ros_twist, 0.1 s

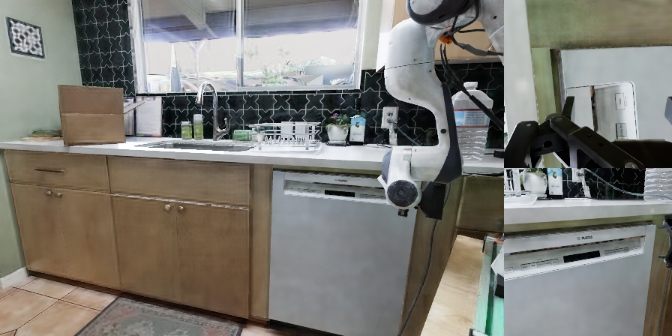R 312 -313 -113, 16 -95 -28, -4 28 -96, 88. Camera 89 737 181, 68 -70 -21, -71 -70 1

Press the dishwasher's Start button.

finished: true
